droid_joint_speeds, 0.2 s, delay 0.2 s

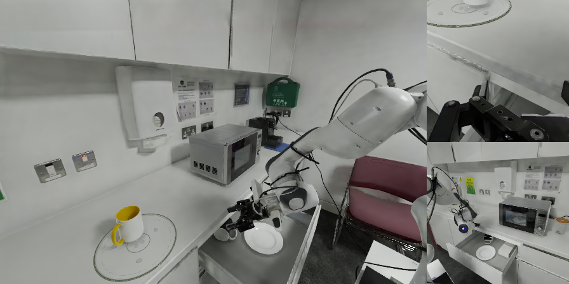R joints 45 11 -23 -139 143 140 24, 549 273 30, 64 64 -43, 71 -71 -1, 87. Camera 144 662 548, 74 -59 -32, -62 -78 0

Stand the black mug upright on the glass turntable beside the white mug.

[-0.09, 0.06, -0.08, -0.04, -0.09, 0.08, 0.03, 0.00]
